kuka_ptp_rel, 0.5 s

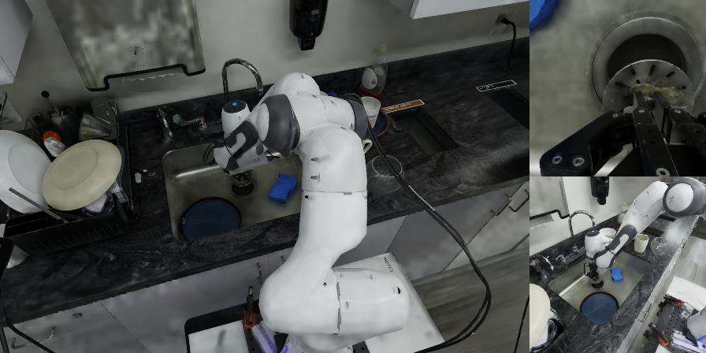R joints -15 47 19 -103 -29 148 19, 644 42 -111, 3 -2 -100, -4 100 -2, 13. Camera -179 170 868, 62 -17 -76, -26 -97 0

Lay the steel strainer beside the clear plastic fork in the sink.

PTP_REL {A1 0.18, A2 -0.17, A3 -0.19, A4 -0.21, A5 0.26, A6 0.15, A7 0.10}
GRIP(0.0)
